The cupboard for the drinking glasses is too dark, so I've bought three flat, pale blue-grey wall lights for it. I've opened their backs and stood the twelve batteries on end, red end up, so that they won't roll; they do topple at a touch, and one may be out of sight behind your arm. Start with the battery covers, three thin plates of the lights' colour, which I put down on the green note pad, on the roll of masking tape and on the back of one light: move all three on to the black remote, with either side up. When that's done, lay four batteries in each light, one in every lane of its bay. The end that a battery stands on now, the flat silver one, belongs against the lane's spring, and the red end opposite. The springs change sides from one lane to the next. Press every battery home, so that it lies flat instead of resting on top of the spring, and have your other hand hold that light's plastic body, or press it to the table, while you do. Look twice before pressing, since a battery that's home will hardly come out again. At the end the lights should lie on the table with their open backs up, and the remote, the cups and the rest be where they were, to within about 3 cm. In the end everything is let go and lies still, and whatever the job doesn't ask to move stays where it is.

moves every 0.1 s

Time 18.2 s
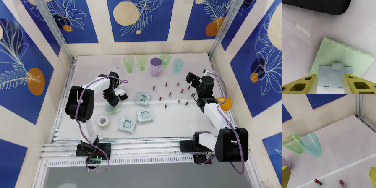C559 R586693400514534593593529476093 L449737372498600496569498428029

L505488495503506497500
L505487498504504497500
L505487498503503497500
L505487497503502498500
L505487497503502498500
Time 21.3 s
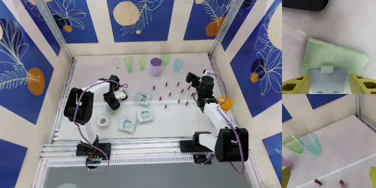C559 R586693400514534593593529476093 L450739370500600498564498424045

L502508506
L502508506
L502507505
L501504504
L501501503
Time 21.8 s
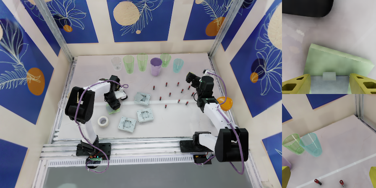C559 R586693400514534593593529476093 L451741371501600499564499423045

hold
hold
hold
L500500500500500500461
L500500500500500500461
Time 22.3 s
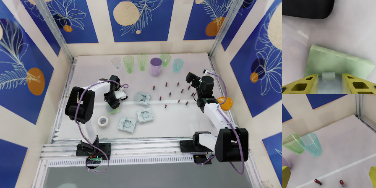C559 R586693400514534593593529476093 L451741371501600499564499423020

L500500500500500500480
L500500499500500500495
L500500499500500500495
L500500499500500500494
hold
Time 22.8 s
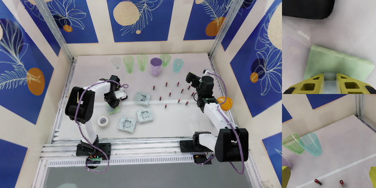C559 R586693400514534593593529476093 L451741371501600499564499423013

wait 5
L500495499
L500490499
L500479499
L500468499
L503462512
L507458528
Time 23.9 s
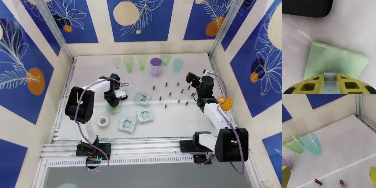C559 R586693400514534593593529476093 L451736373501600499564498423013

L509460536
L509475536
L506489532495499502490
L506494532494499502490
L506496535496499502490
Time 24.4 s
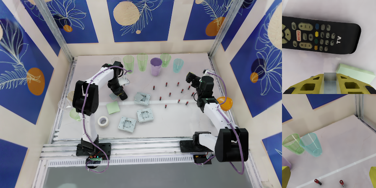C559 R586693400514534593593529476093 L457729391502600501564500423013

L506498537497499501490
L506501536497499501490
L502500522497499501490
L499504516496499501490
L498506512496499501490
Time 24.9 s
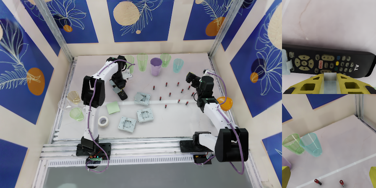C559 R586693400514534593593529476093 L461732403501600501563500423013

L499507517497498501490
L498509515498498501490
L497506512
L496503510
L496499508
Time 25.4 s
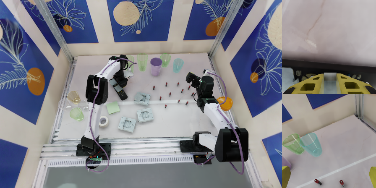C559 R586693400514534593593529476093 L462736409501600500563499423013

L495501504
L494503501
L493506501
L493509501
L494511501
L494510501
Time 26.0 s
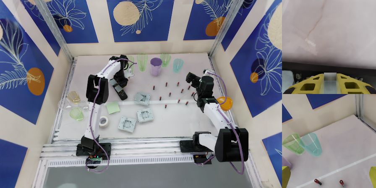C559 R586693400514534593593529476093 L462737409501600499563499423013

L494508502
L494505503
L494504503
L494504503
L494504503
L494504503
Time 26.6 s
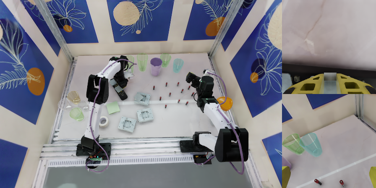C559 R586693400514534593593529476093 L462739409501600499564499423013

L495502503
L497500503
L499499502
L500499502
L500499502
L500499502
L500499502
hold
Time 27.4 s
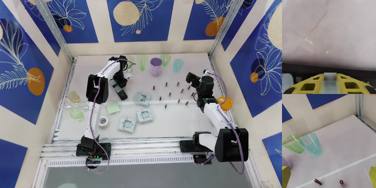C559 R586693400514534593593529476093 L461739409501600498564498423013

hold
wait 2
L500499500500500500518
L500499500500500500518
L500499500500500500514
hold
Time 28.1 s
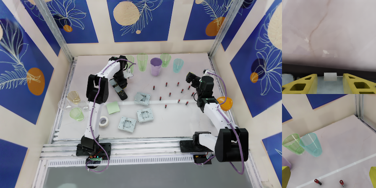C559 R586693400514534593593529476093 L461739410501600499564499423029

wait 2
L500494499
L500490499
L500481498
L499475496
L508474484498499501500
L516476471497498501500
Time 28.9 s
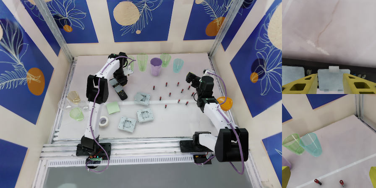C559 R586693400514534593593529476093 L462734411501600501565500424029

L521479464496497501500
L529476459498498501500
L533472459501498500500
L531472461502497500500
L530477463503496499500
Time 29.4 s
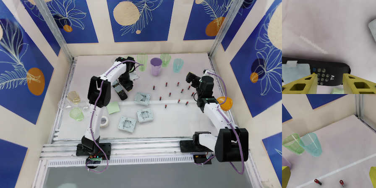C559 R586693400514534593593529476093 L473731398499600496566497425029

L529482466503496499500
L527486468503496499500
L521486479504497498500
L518487483505497498500
L515488486505497498500
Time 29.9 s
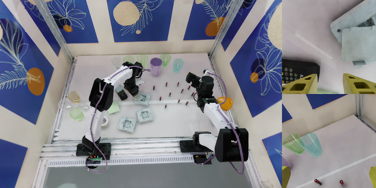C559 R586693400514534593593529476093 L481732388498600494569497427029

L515488485505497498500
L515488486505498497500
L514487487505499497500
L512486490505499497500
L511486491504499497500
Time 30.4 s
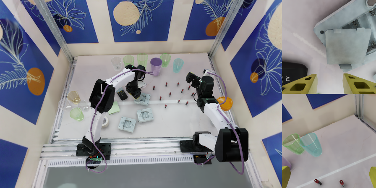C559 R586693400514534593593529476093 L485733385498600495571498429029

L511487490504499498500
L510487489504500498500
L509487489504500498500
L507486492504500498500
L505485495504500497500
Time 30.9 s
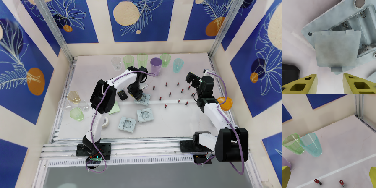C559 R586693400514534593593529476093 L487734382498600495571498430029

L504484496504500497500
L504484496504501497500
L503484496504501497500
L503484496504501497500
L504485496504501498500
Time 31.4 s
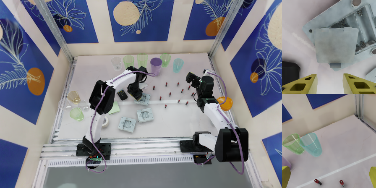C559 R586693400514534593593529476093 L487731382499600497571498430029

L504490498503501498500
L502497499
L499503500
L498503500
L499503500
